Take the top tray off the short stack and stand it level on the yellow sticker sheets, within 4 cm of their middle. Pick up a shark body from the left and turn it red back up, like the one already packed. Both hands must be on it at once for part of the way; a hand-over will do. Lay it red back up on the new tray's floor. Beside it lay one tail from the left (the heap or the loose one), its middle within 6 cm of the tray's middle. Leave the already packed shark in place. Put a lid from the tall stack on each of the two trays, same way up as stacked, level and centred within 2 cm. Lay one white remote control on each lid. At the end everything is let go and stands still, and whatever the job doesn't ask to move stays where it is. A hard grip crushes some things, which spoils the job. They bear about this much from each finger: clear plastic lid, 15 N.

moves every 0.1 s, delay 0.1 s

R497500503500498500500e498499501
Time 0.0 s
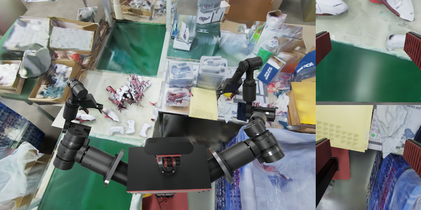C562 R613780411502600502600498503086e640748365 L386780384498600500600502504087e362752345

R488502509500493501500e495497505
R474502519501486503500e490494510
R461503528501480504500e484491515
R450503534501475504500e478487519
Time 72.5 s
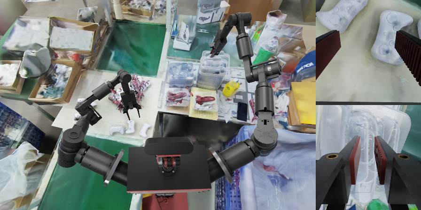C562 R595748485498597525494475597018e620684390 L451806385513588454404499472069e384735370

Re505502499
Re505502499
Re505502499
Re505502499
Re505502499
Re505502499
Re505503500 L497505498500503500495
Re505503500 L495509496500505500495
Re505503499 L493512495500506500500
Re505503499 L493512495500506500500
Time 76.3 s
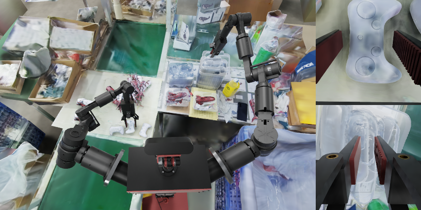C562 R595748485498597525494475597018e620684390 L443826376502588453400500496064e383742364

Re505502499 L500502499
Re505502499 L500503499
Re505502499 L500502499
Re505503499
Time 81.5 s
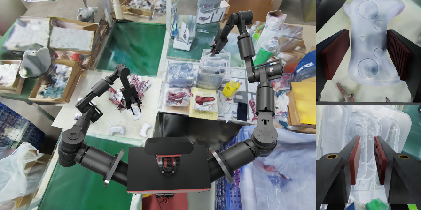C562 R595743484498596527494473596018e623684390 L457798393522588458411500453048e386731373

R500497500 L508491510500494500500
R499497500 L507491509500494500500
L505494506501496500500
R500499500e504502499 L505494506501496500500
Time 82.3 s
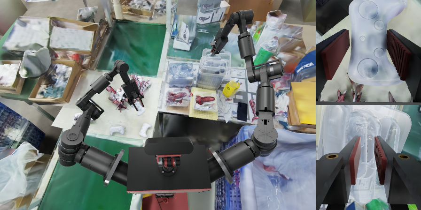C562 R595742484498596527494473596018e623684390 L463792400528588463420500440048e388728375

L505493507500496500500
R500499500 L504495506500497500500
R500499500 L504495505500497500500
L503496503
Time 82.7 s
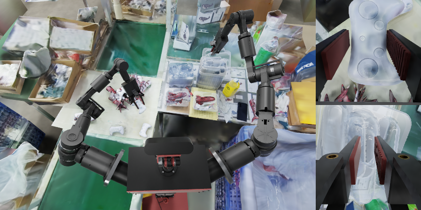C562 R594741484498596528494472596018e623684390 L464790403530588464424500435048e388727375

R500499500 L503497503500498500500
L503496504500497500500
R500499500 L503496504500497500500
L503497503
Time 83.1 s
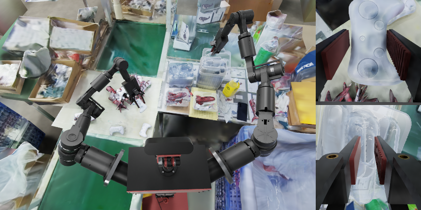C562 R594741484498596528494472596018e623684390 L465789404531588465426500433048e389726376

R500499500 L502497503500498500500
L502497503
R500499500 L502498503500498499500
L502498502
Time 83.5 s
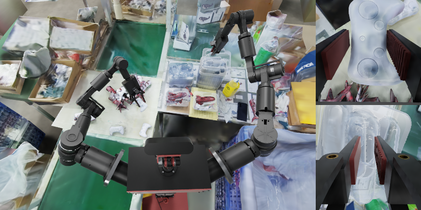C562 R595741484498596528494472596018e623684390 L466787406533588466428500431048e389726376

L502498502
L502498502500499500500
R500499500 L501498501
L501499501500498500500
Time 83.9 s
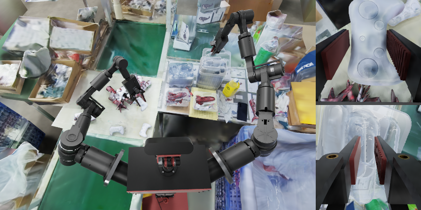C562 R594741484498596528494472596018e623684390 L467787406533588467429500430048e389725376

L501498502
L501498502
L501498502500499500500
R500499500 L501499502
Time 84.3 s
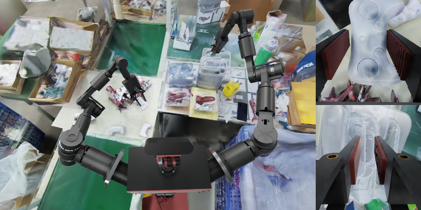C562 R594741484498596528494472596018e623684390 L467786407534588467430500429048e389725376

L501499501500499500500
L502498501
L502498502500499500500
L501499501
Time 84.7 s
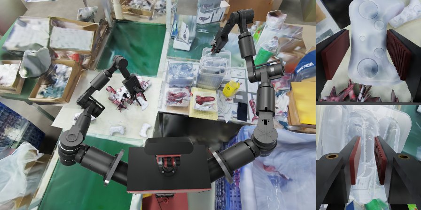C562 R594740484498596528494471596018e623684390 L468786408534588468431500428048e389725377

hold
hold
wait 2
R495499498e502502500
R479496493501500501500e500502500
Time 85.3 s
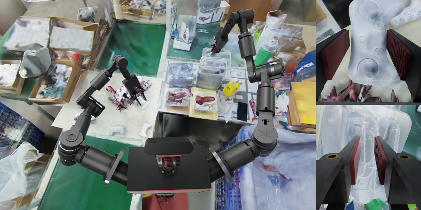C562 R594740484498596528494472596018e623684390 L468786408534588468431500428048e389725377

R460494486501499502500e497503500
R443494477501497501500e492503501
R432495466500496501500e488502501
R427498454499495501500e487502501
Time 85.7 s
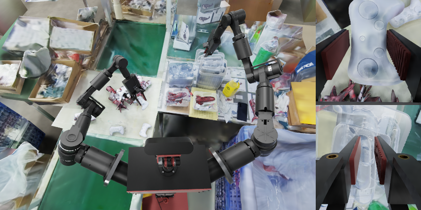C562 R573738474495596529494471595018e620685390 L468786408534588468431500427048e389725377

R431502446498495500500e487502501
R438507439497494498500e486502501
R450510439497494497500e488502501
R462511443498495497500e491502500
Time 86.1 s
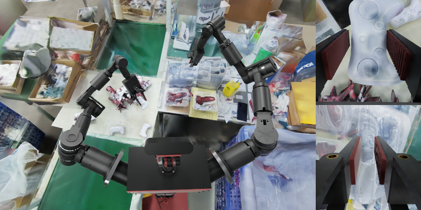C562 R549740450495597525489474596017e616685390 L468786408534588468431500427048e389725377

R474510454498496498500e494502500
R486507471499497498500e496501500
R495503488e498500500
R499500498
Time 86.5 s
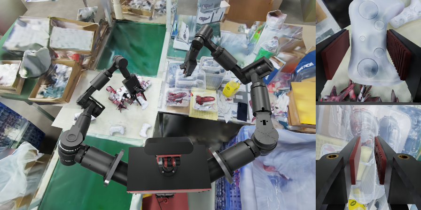C562 R542743437497597524485476596017e613686390 L468786408534588468431500427048e389725377

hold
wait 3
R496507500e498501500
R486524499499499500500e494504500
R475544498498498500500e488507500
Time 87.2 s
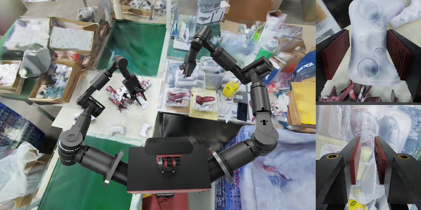C562 R539746436496597524484476596017e612687390 L468786408534588468431500427048e389725377

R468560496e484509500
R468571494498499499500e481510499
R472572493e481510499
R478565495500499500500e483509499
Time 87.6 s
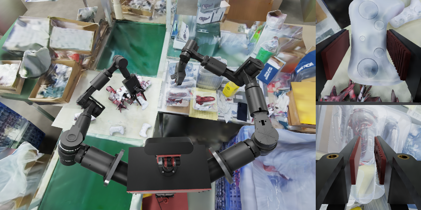C562 R526774434496598521483478596017e606690390 L468786408534588468431500427048e389725377

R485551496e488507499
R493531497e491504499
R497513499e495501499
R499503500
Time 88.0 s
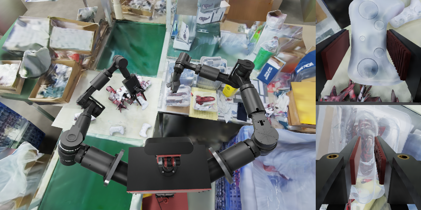C562 R522788433496598522482478596017e602692389 L468786408534588468431500427048e389725377

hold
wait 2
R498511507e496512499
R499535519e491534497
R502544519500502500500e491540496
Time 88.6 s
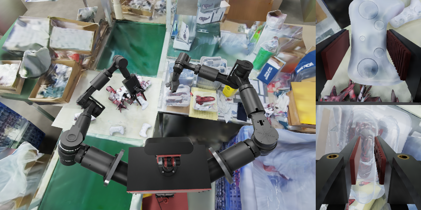C562 R521793437495597522481477596017e600696389 L468786408534588468431500427048e389725377

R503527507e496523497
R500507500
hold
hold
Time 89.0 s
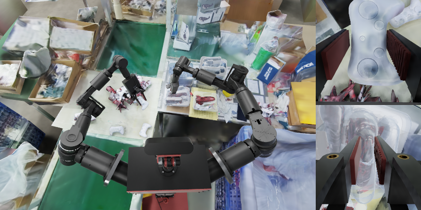C562 R523800439497598522484478596017e599704388 L468786408534588468431500427048e389725377

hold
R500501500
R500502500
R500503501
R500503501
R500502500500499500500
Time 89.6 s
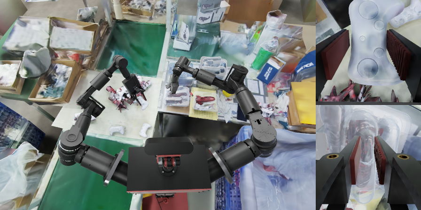C562 R522800439496597522484478596017e599704388 L468786408534588468431500427048e389725377

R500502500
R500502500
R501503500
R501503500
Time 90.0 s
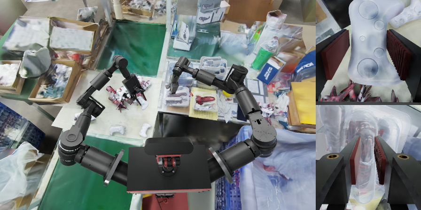C562 R521801439496597522483478596017e599704388 L468786408534588468431500427048e389725377

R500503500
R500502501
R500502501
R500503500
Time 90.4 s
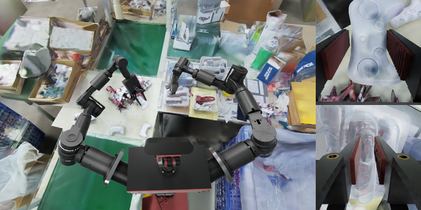C562 R521802440496597522483478596017e598705388 L468786408534588468431500427048e389725377

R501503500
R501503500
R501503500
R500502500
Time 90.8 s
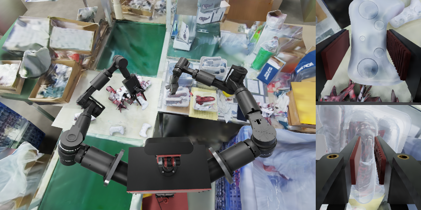C562 R521803439495597522483478596017e598705388 L468786408534588468431500427048e389725377

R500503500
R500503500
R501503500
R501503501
